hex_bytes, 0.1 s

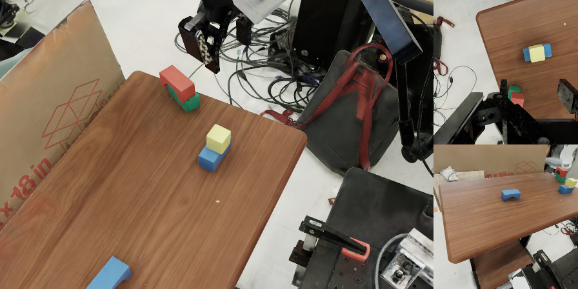R 16 498 529, 5 100 5, -67 8 -74, 60. Camera 707, 0 80 60, 100 0 0

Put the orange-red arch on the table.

7A17F683D7F480181D517
